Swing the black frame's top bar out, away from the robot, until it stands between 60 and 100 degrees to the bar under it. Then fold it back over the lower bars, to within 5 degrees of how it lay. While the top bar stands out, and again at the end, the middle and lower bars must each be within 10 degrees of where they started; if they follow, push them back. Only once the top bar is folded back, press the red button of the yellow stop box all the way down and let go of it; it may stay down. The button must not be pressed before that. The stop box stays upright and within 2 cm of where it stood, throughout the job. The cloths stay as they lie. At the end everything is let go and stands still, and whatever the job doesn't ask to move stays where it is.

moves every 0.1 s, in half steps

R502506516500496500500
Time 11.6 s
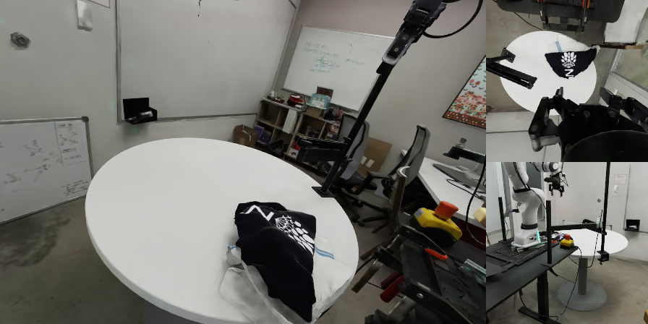C524 R557489339484599504447494415088e667398274

R503510532500494498500
R509520568502486498500
R511528600502478498500
R513538635503470495491
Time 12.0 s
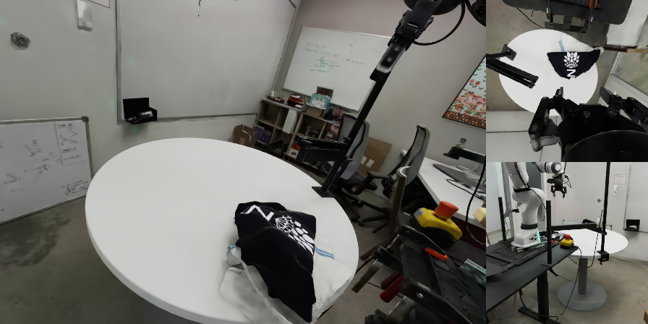C524 R559492345484599502453494412086e664397277

R513544655503466493491
R513550663505462493489
R512554668504458491500
R511558666506456490492
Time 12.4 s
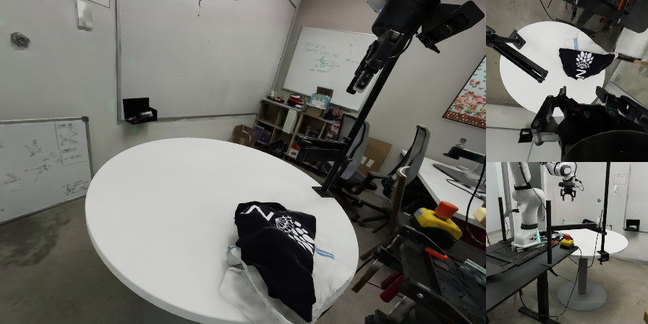C524 R563499366486599500469496405074e653394288

R511560666506452490495
R511566662506450490490
R510568658506446490494
R509570646504446491489
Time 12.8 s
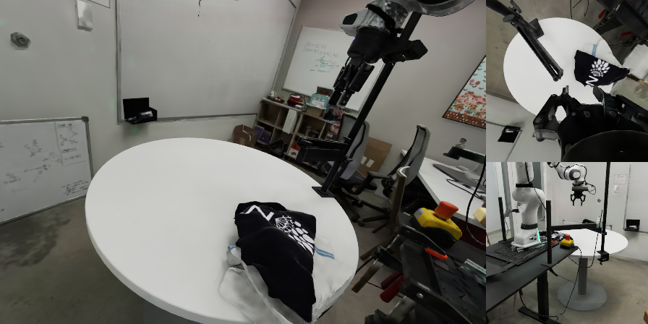C524 R567509387491600500493499400063e639395300

R509572636504444491494
R507570618504444491488
R507570603504444491493
R504564581505448493490
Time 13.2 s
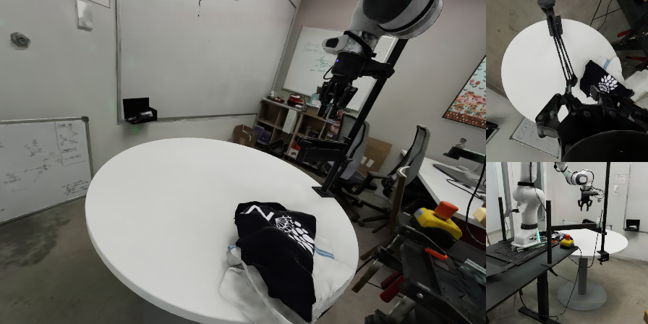C524 R571520401497600499520500402050e626399311

R505558565503450495495
R501544547503460497494
R498532535502468500500
R493516524502478502500
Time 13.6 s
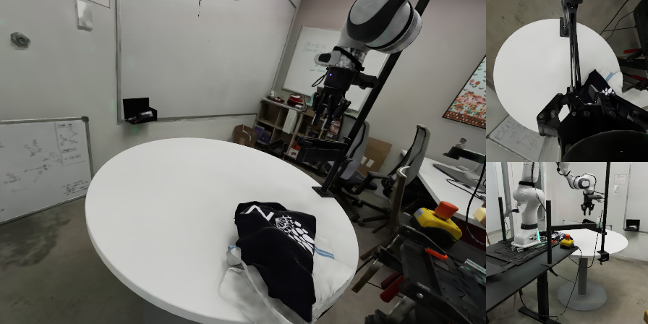C524 R572527407501600499538499408044e621403316

R492504518502486502500
R489498517503492503500
R491494514503496503500
R493496514
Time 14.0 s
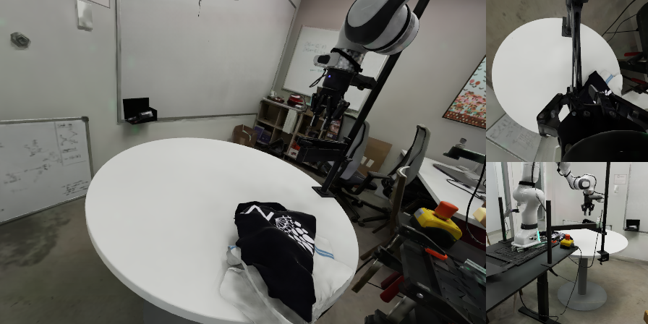C524 R572528407501600500541499409044e620403317

R493496514
R494498512
R496498509
R497502505
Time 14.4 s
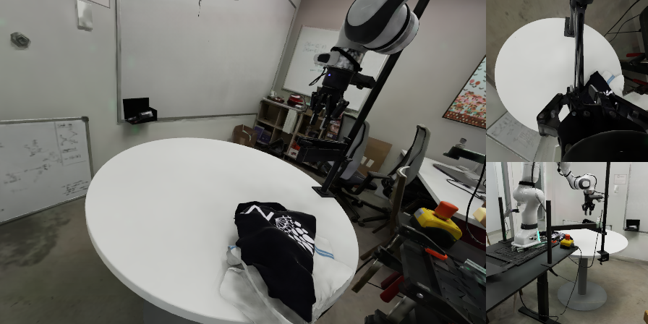C524 R572527409500600501542501409044e620403317

hold
hold
hold
hold
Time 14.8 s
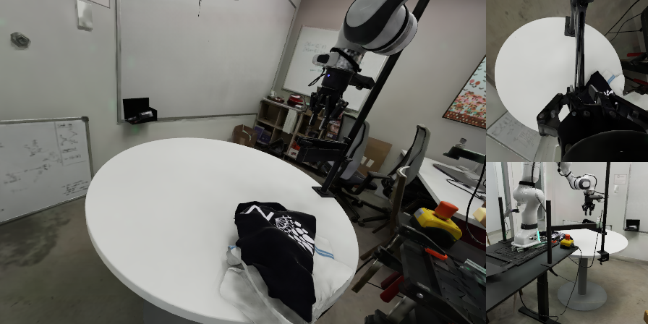C524 R571528409500600501542501409044e620404318

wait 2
R500512500
R500526502
R500546502
R500562502
R502566500
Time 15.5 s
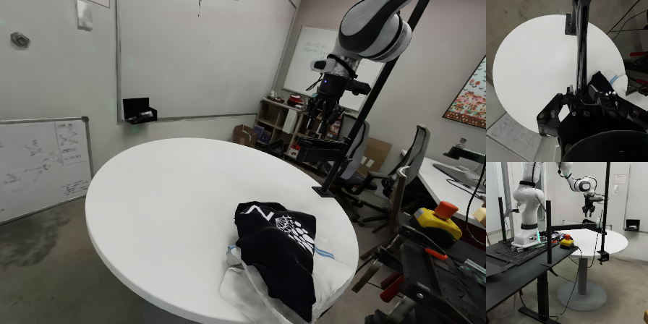C524 R571533409499600501542501409044e617406320

R502564498
R503548497500500500492
R503532497500500500492
R503516495500500500460
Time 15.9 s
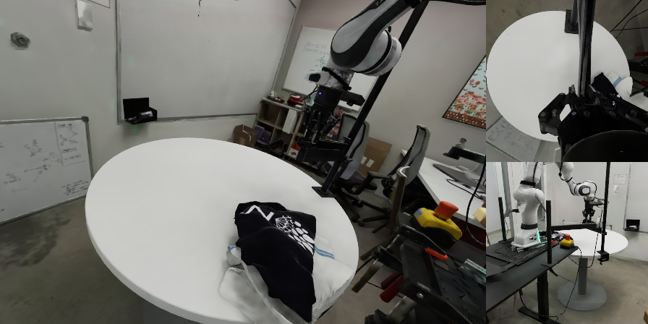C524 R571541410500600501542500409034e614408323

R501508496500498500464
R500502498500498500467
R498500502500500502476
R482496537505506503482
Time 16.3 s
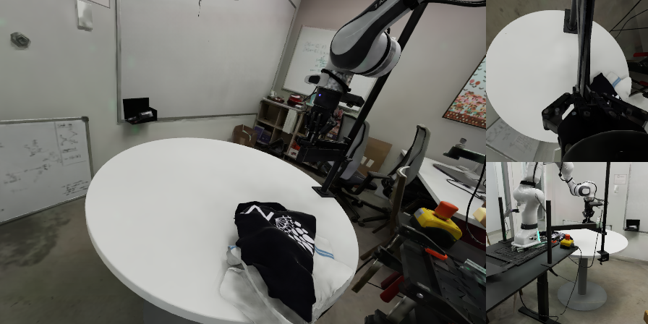C524 R571542409501600500542499409018e614409323

R467496569507514505482
R456496604510528506482
R446496642512542506490
R451496663515552503490
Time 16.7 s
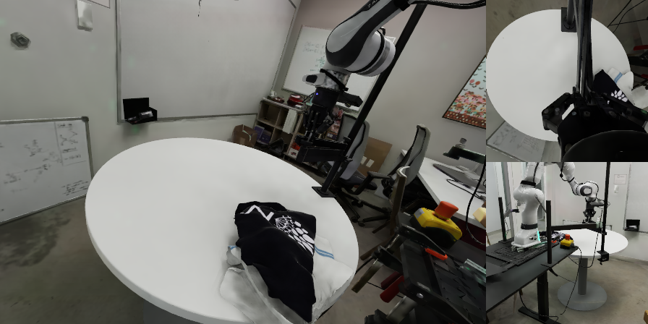C524 R570542412500600496533496406018e612411326

R455496679519558502490
R466496691521560501490
R476496698522564499490
R488496706524564499490
